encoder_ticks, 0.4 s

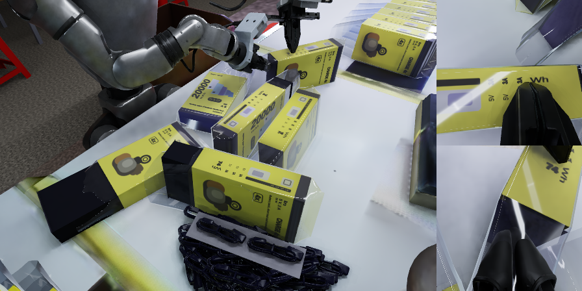R joints -51 12 47 10 -11 51 30, 241 200 77, 23 78 -58, 97 -14 21, 0. L joints -15 69 8 3 -33 48 -61, 277 253 110, 44 -53 -72, -61 -77 19, 0. Camera 567 -354 446, -48 53 -70, 78 63 -5
1464,2190,2584,2164,1928,2634,2394,0,1877,2828,2139,2084,1673,2593,1355,0

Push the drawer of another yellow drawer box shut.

1437,2216,2565,2225,1928,2592,2381,0,1897,2813,2113,2094,1675,2611,1362,0
